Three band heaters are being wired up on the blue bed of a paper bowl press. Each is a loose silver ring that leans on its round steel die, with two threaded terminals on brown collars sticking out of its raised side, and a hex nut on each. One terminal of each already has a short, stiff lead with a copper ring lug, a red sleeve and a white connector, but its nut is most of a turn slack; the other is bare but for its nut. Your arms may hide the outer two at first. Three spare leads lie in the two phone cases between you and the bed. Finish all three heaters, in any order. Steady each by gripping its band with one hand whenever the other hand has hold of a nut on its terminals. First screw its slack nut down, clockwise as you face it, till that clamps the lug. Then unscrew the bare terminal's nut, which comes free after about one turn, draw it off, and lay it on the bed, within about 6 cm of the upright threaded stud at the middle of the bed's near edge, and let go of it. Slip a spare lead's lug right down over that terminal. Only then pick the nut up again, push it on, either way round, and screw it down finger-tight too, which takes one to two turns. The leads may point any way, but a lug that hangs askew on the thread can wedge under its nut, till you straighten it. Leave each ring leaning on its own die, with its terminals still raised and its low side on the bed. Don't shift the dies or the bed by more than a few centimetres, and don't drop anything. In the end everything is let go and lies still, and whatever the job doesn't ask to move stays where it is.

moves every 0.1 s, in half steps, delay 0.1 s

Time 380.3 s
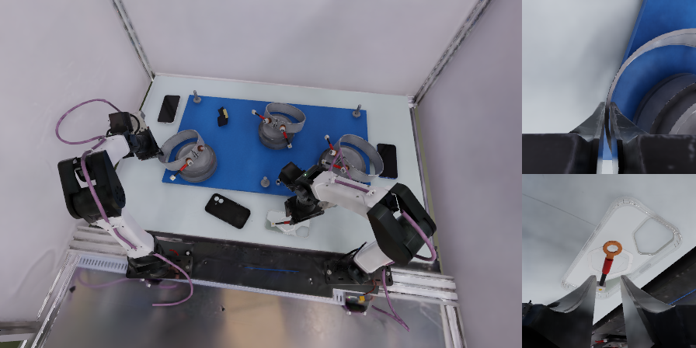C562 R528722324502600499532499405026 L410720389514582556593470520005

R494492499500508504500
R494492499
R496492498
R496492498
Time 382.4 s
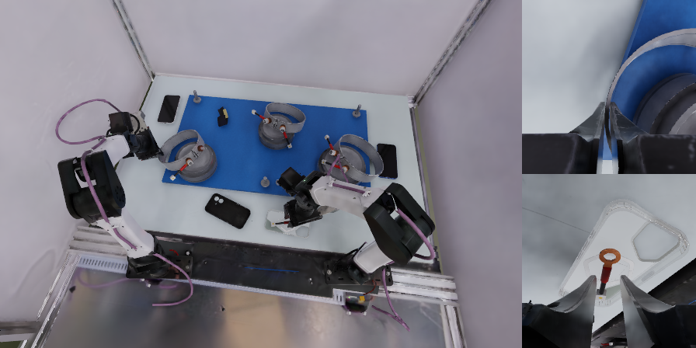C562 R527727323500600500529500404026 L410720389514582556593470520005

R496514502
R498512500
R500512500
R502512500
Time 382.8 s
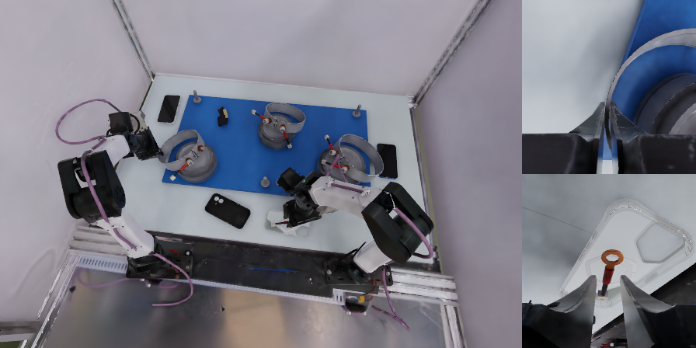C562 R526728324500600500529500404026 L410720389514582556593470520005

R500506500
R500502500
hold
hold
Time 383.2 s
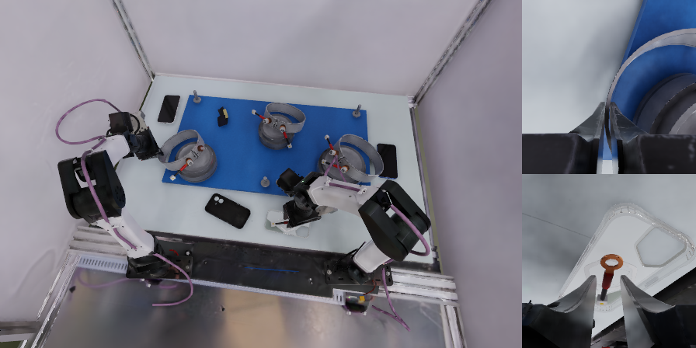C562 R526728324500600500529500404026 L410720389514582556593470520005

R500500500500500500474
R502500500500500500474
R500500500500500500485
R502500500500500500493
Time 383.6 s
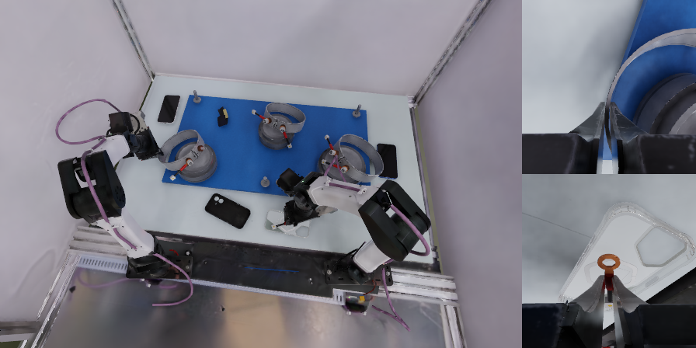C562 R526729324500600500529500404008 L410720389514582556593470520005

R502500500500500500493
R502500500500500500493
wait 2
R500496502
R500494500
R500476502
R502460504502502500493
R500440504
R495420507
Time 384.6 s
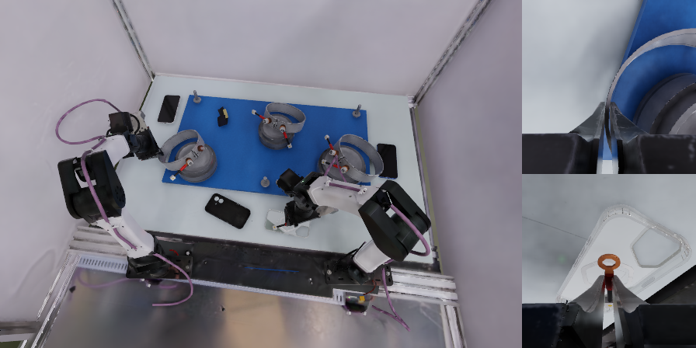C562 R527727323501600498529498404008 L410720389514582556593470520005

R486422514508490513493
R484434516511480523493
R476450517512468531493
R465456524514462535493
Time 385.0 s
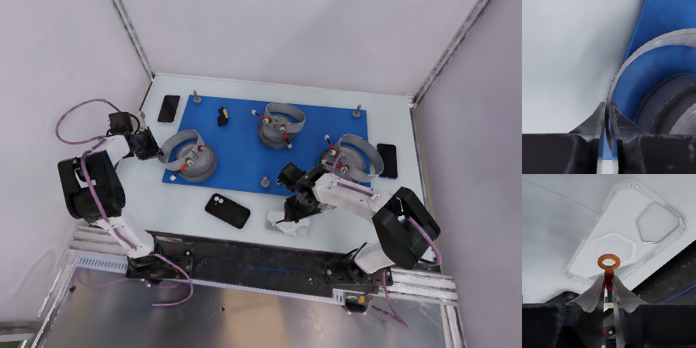C562 R525719324495600502533503406008 L410720389514582556593470520005

R447460532516456536493
R433462542521454540493
R418458556525452541493
R408456569527454543493
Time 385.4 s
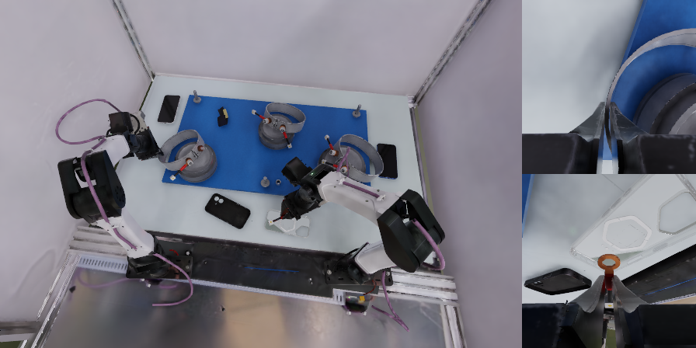C562 R519716328478598504551514415008 L410720389514582556593470520005

R399456579531456543493
R397454581533458542493
R418458568528466535493
R418456570530468535493
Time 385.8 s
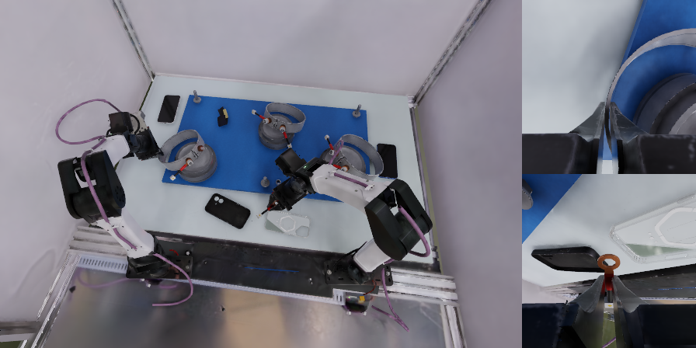C562 R508715335465594507560528425008 L410720389514582556593470520005

R414454575532468534493
R422456570530472533493
R414454575532472534493
R412450575535470536493
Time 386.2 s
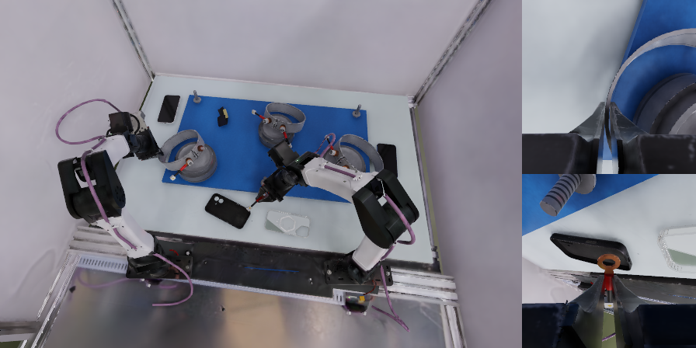C562 R499713342454588510565541437008 L410720389514582556593470520005

R418450570532472532493
R415448577536472534493
R415446581539472536493
R424448576536474534493
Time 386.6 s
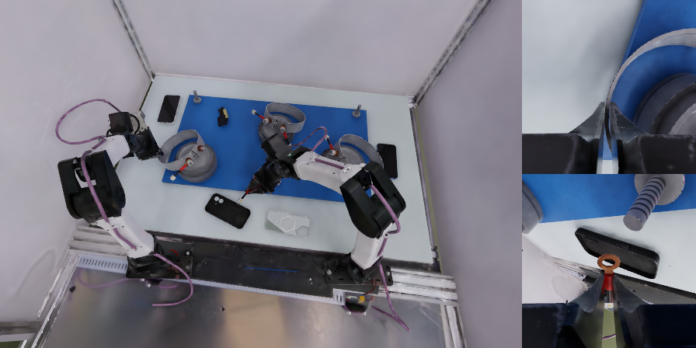C562 R490712349445583512567552447008 L410720389514582556593470520005

R421446580539472536493
R419444580542472535493
R428444573538476534493
R427440577544474535493
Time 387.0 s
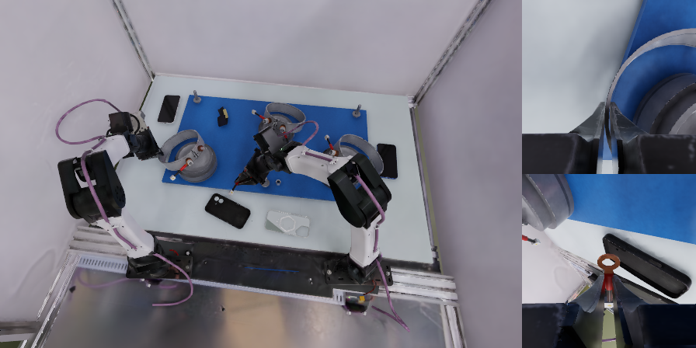C562 R481711357436575515566564460008 L410720389514582556593470520005

R425438580547472537493
R420436586553470542493
R422436586555472542493
R441440565547478537493
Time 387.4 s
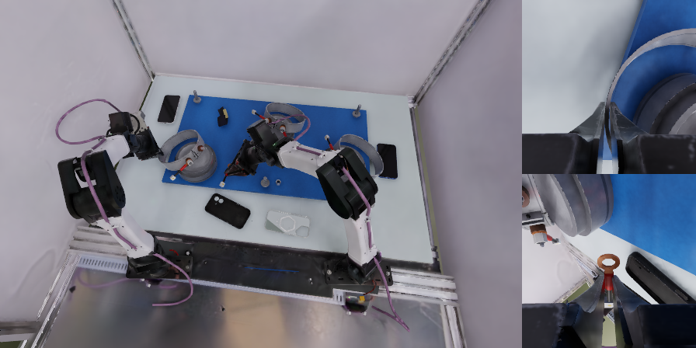C562 R472709365426565517561576476008 L410720389514582556593470520005

R447436561548478534493
R450434556551480536493
R452434556550480534492
R456440550550480530492
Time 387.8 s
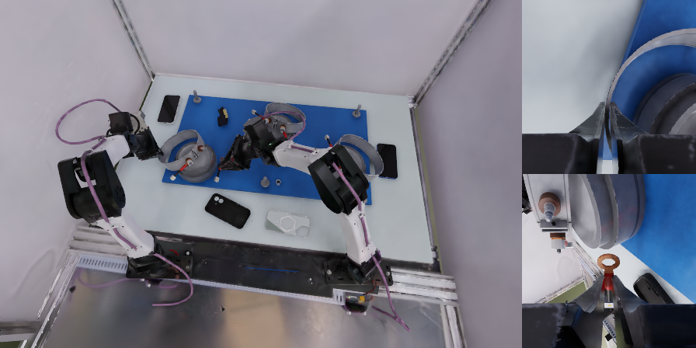C562 R467709370419555519554583491009 L410720389514582556593470520005

R459442543549480524492
R460440539549482522492
R462442533545482519492
R463446527536486518492
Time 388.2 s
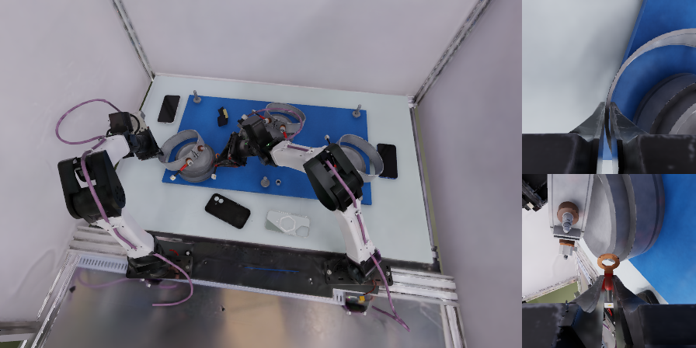C562 R464708373416549521551586504009 L410720389514582556593470520005

R462450523530488517492
R464454520526490515492
R466456520522492515492
R468454518522492515492
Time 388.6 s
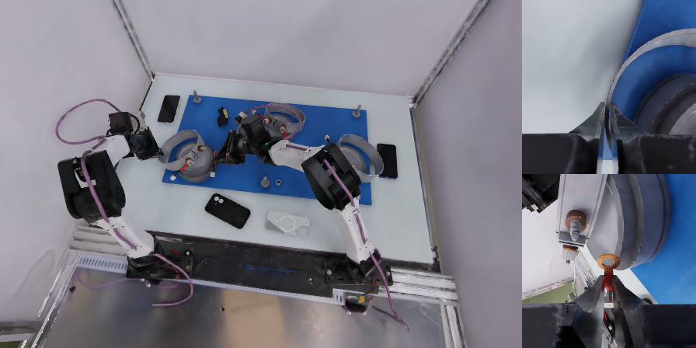C562 R462709375415548521550586509009 L410720389514582556593470520005

R472452515520494514492
R476452517520494514492
R476450517520494514492
R478450519520494514492
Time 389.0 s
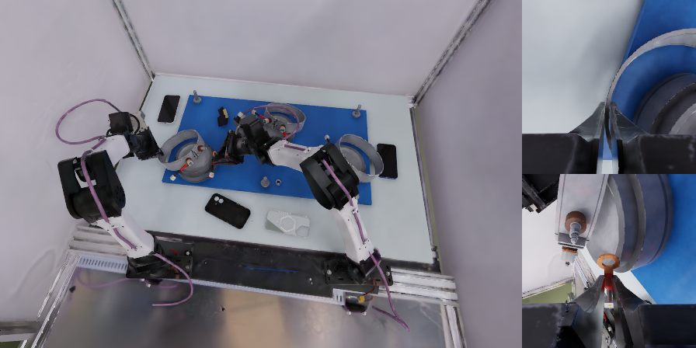C562 R462709375415548521550586509009 L410720389514582556593470520005

R478450519520494514492
R480456515520494514492
R485468508513496510492
R492486501507496505492
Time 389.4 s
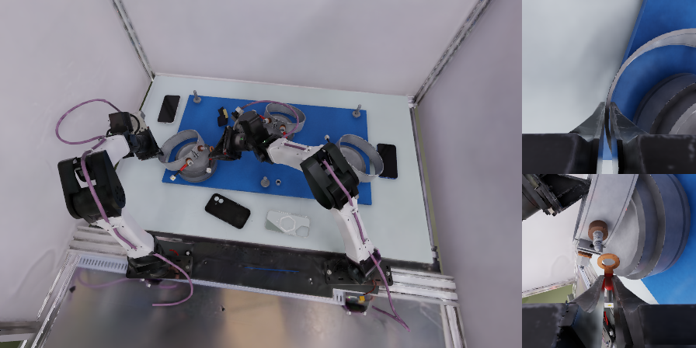C562 R459703377412541523545588517009 L410720389514582556593470520005

R498496498
hold
hold
hold
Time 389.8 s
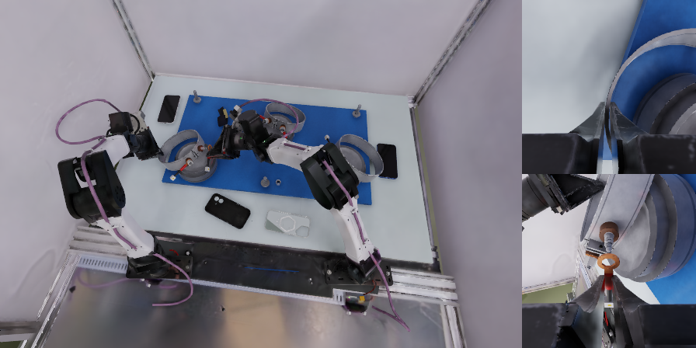C562 R459702377411540522544588519009 L410720389514582556593470520005

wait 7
R496504500
R492504503500498500492
R489506505
R488508503
R490506501
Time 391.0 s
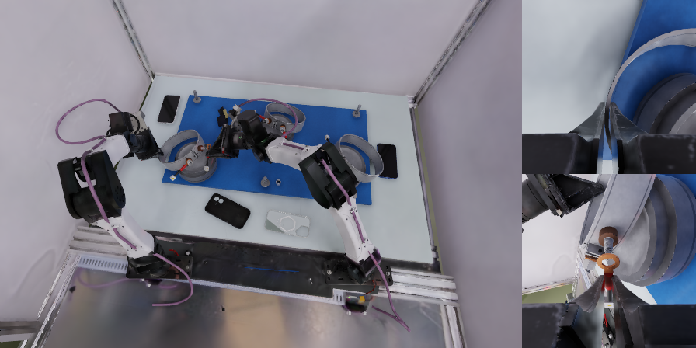C562 R457703378411540522544588519009 L410720389514582556593470520005

R492504497
R492502497
R494502497
R494502499
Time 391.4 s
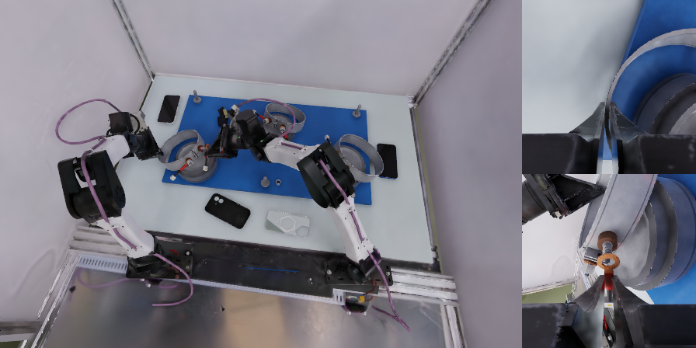C562 R456703379411539522543588519009 L410720389514582556593470520005

R494502499500498500492
R496502497
R496502497
R496502497
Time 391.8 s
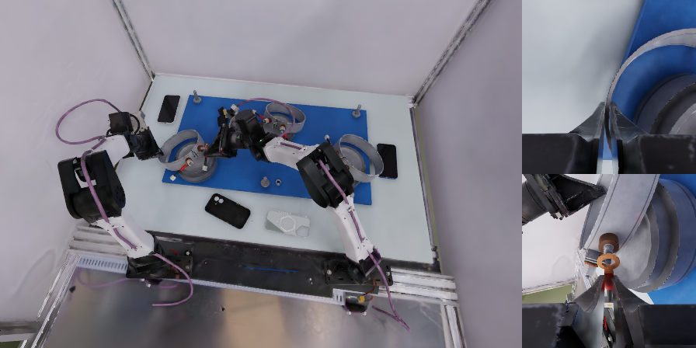C562 R456703379411539522543588520009 L410720389514582556593470520005

R496502497
R496502497
R498502496
R498502496
R498502496
R498502496
R498502496
R498502496
R498502496
R498502496
R499502490498498500492
R500502484496496500492
R500502480496494500492
R501502476494492501492
R501502476494492501492
R508504485494494499492
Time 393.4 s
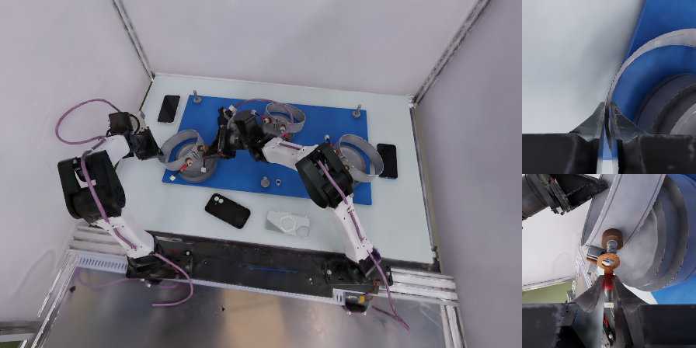C562 R455703377410539519543588520009 L410720389514582556593470520005

R509502487494494499492
R507502489494496499492
R505502493496498500492
R504500500498500500492
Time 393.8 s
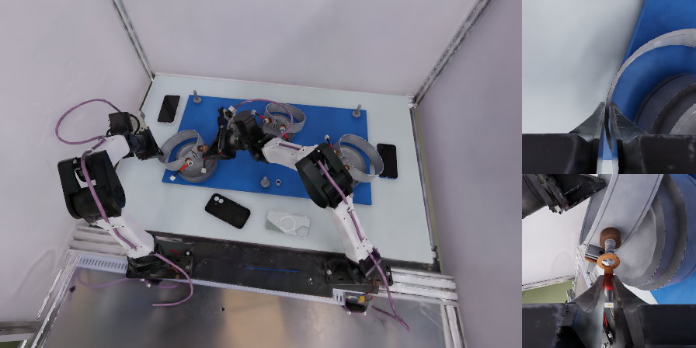C562 R455704377410540519543588520009 L410720389514582556593470520005

R505500505500502500492
R503500512502504500492
R503500510
R503498510
R505496509
R503496510
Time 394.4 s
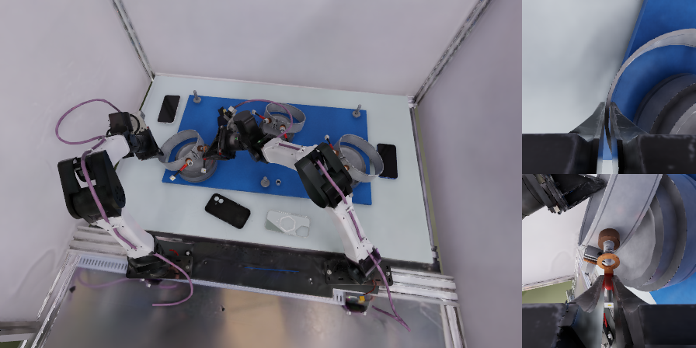C562 R455704377410540519543588520009 L410720389514582556593470520005

R503496510
R505496509
R505496507
R505496507
R505496507
R505496507
R505496505
R505496505
R502496504
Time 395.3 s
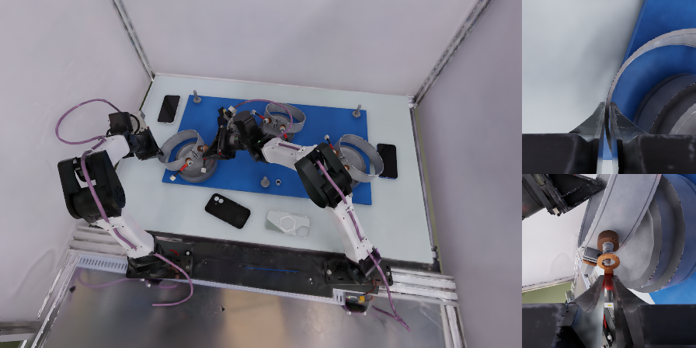C562 R455704377410540520544588520009 L410720389514582556593470520005

R502496502
R500496498
R500496498
R500496498
R502496500
R502496500
hold
R500496498
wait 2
R504500502
R509502505498502498493
R501498494496496500492
R496494480497490504492
R491484489503494508492
R486474500509498511493
R492482517511510505493
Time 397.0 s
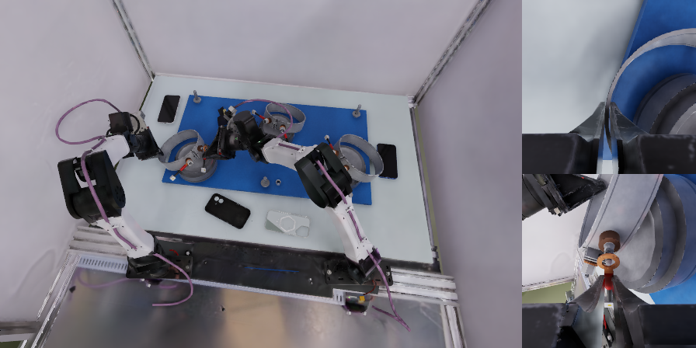C562 R455704378410538520542588521008 L410720389514582556593470520005

R498492532510522499493
R505510528501524492492
R510520517494522487492
R510518501489514489492
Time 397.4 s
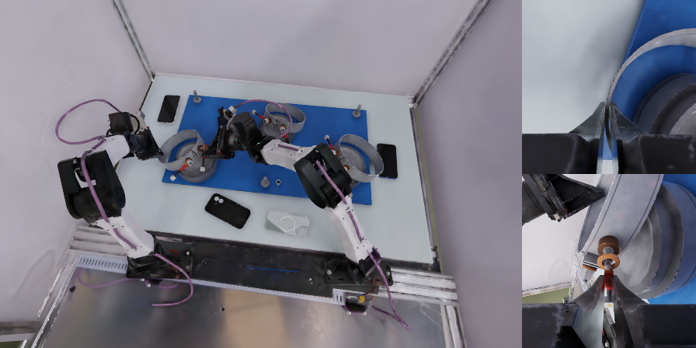C562 R454705379411539524544587521009 L410720389514582556593470521005

R508518483483504490492
R502504480488496497493
R495490474491490505493
R491480489499494508493
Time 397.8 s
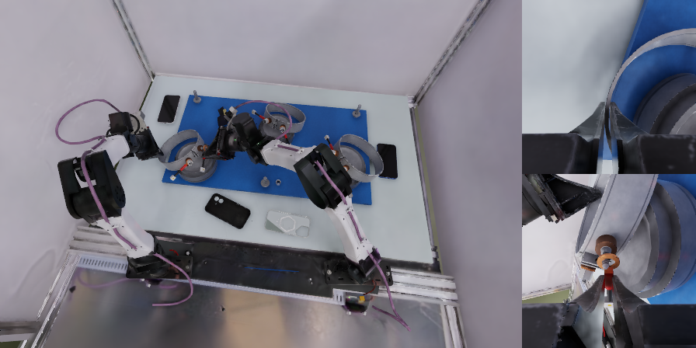C562 R454705378412540525545587520008 L410720389514582556593470521005

R486472502505498511493
R490478519509510507493
R496490533508518501493
R503510526499520494492
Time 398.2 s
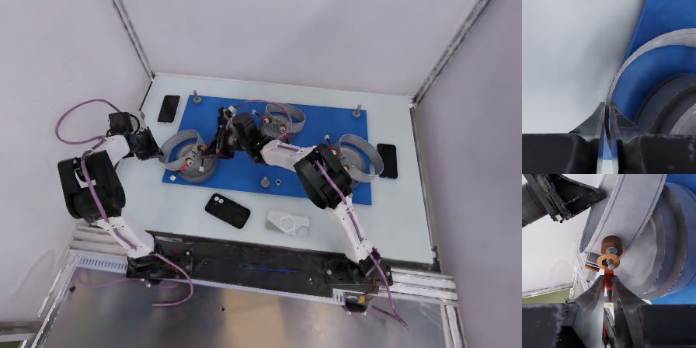C562 R454704378411538525543588521009 L410720389514582556593470521005

R509524521495520489492
R506526503489510489492
R505526487483502490493
R498512480486494498493
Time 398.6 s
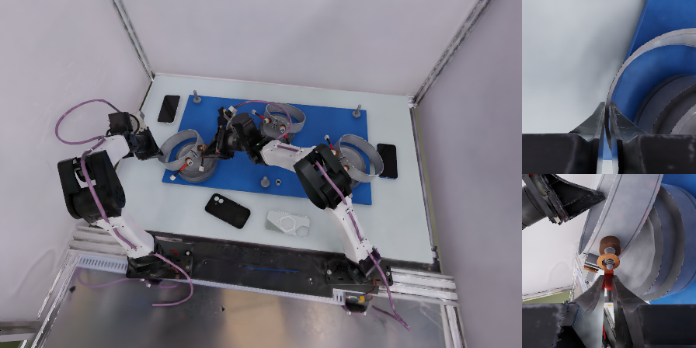C562 R454705379412539526545587520008 L409720389514582556593470521005

R489496475491486505493
R483484490499492508493
R480474504505498511493
R485484524509508507493
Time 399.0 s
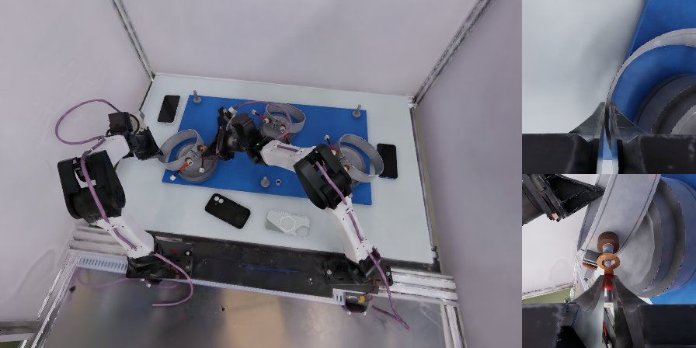C562 R453704378411539525544588520008 L409720389514582556593470521005

R490494537508518501493
R496512533501518494492
R503526526495518489492
R500524504489506491492
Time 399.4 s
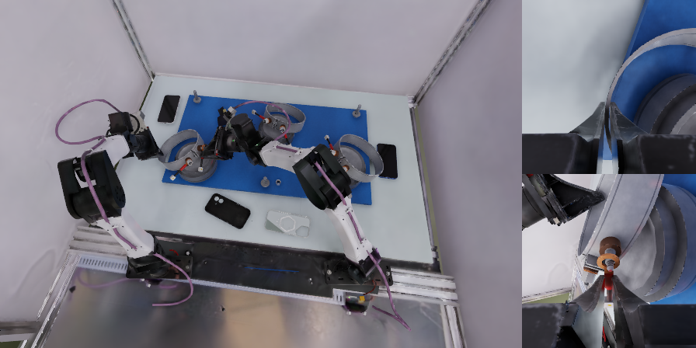C562 R453705379413540529546587520009 L410720389514582556593470521005

R496524482481494494492
R487508475486486502492
R483496474489482507492
R479486490497486512492
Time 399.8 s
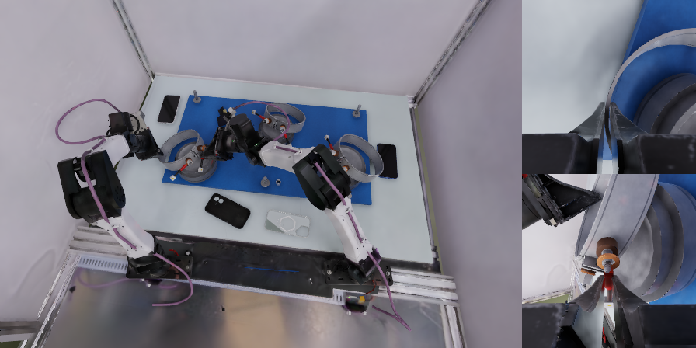C562 R453705378413541527546587519009 L410720389514582556593470520005

R477478507506492513492
R482486514505498509492
R484490518503502508492
R486496522502506504492
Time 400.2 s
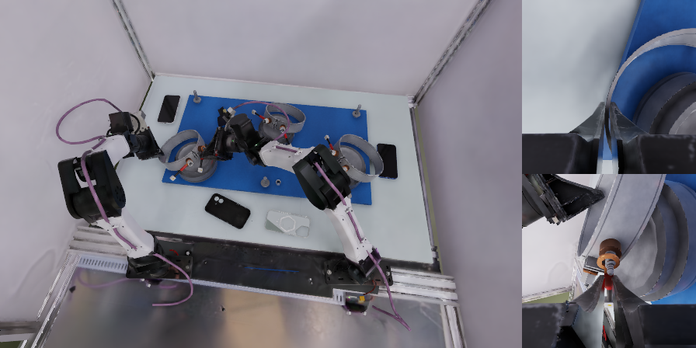C562 R453705378412540526545587520009 L410720389515581556593470519005

R489500524502508502492
R488502518500504502492
R489504511496502502492
R489504509
R489504509
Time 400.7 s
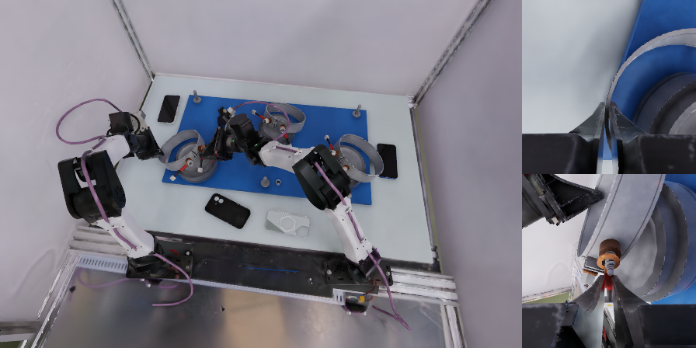C562 R453705378412540527546587520009 L410720389515581556593470519005

R489504511
R489506511
R489504511
R491504509
R495502507
hold
